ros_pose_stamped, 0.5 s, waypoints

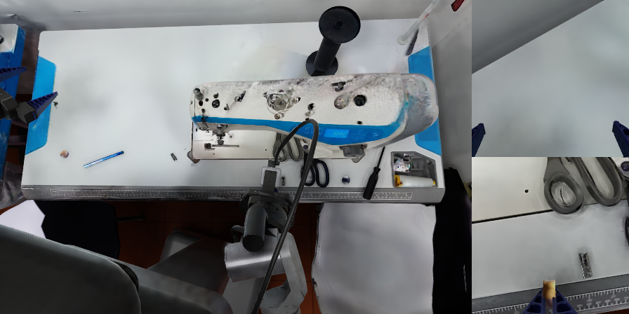R 262 -165 47, 54 7 -84, 13 -99 0, 7. L 346 416 220, 77 -30 -57, -37 -93 0, 103. Camera 208 -150 843, 13 12 -98, 26 -96 -8
right_pose: {position: {x: 0.2617, y: -0.1647, z: 0.0467}, orientation: {x: -0.956, y: -0.064, z: -0.285, w: 0.020}}
right_gripper: {position: 0.0074}
left_pose: {position: {x: 0.3465, y: 0.4165, z: 0.2195}, orientation: {x: 0.869, y: -0.168, z: 0.457, w: 0.086}}
left_gripper: {position: 0.1034}

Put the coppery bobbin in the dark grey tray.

right_pose: {position: {x: 0.3159, y: -0.3447, z: 0.0756}, orientation: {x: -0.930, y: -0.114, z: -0.327, w: -0.123}}
right_gripper: {position: 0.0000}
